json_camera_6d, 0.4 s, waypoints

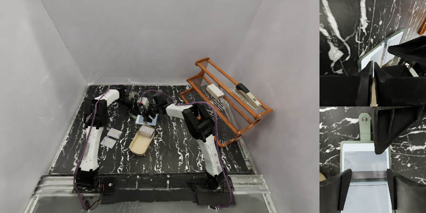R -102 63 938, -81 20 55, 19 -81 56, 65. L -145 45 970, 76 41 51, 65 -47 -60, 0. Camera 812, 1 -62 -79
{"right": {"position": [-0.102, 0.063, 0.938], "rotation": [-0.555, -0.559, -0.616, 0.185, -0.805, 0.563], "gripper": 0.065}, "left": {"position": [-0.145, 0.045, 0.970], "rotation": [0.007, -0.785, 0.620, 0.649, -0.468, -0.600], "gripper": 0.000}}

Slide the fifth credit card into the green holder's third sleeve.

{"right": {"position": [-0.082, 0.071, 0.935], "rotation": [-0.575, -0.565, -0.592, 0.131, -0.778, 0.615], "gripper": 0.052}, "left": {"position": [-0.143, 0.049, 0.972], "rotation": [0.008, -0.788, 0.615, 0.654, -0.461, -0.599], "gripper": 0.000}}
